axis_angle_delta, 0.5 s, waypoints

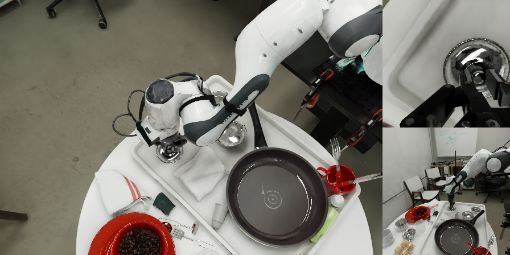R 652 -332 35, 0 -1 -100, -67 74 -1, 24. Camera 890 32 1025, -31 -33 -89, -73 69 0

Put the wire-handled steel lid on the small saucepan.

position: -6.5 3.6 8.1; rotation: 0.99 -0.07 0.09 0.7; gripper: 3.1
